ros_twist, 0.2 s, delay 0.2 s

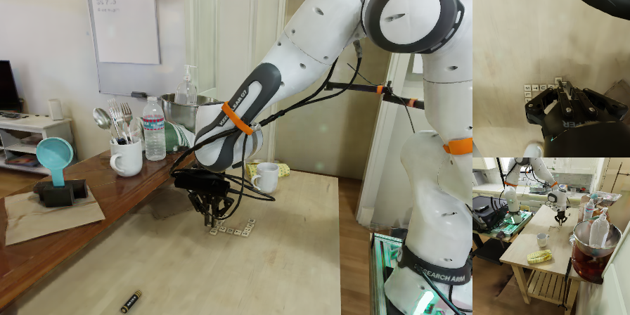R 539 17 35, 1 1 -100, 100 10 1, 17. Camera 209 639 517, 36 -86 -37, -92 -40 4

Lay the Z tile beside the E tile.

twist: {linear: {x: 0.001, y: 0.001, z: -0.028}, angular: {x: -0.01, y: -0.01, z: 0.03}}
gripper: {position: 0.007}
